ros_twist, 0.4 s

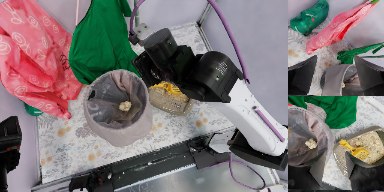R 342 -70 345, 65 30 -70, 44 -90 3, 45. L 241 334 415, 89 35 -30, 46 -65 61, 87. Camera 144 -1 767, 26 -7 -96, -27 -96 0

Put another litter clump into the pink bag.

right_twist: {linear: {x: 0.044, y: -0.112, z: -0.064}, angular: {x: 0.00, y: -0.05, z: -0.46}}
right_gripper: {position: 0.045}
left_twist: {linear: {x: 0.000, y: 0.000, z: 0.000}, angular: {x: 0.00, y: 0.00, z: 0.00}}
left_gripper: {position: 0.087}
